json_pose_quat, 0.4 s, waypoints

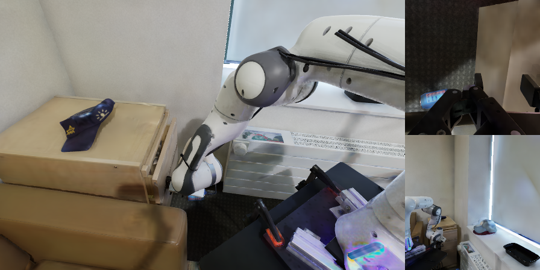R 544 185 -302, 15 22 -97, 55 79 26, 52. Camera 61 409 485, 63 -45 -63, -53 -84 6
{"arm": {"position": [0.544, 0.185, -0.302], "rotation": [0.039, 0.297, 0.946, 0.126], "gripper": 0.052}}

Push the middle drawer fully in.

{"arm": {"position": [0.562, 0.210, -0.313], "rotation": [0.040, 0.310, 0.942, 0.120]}}
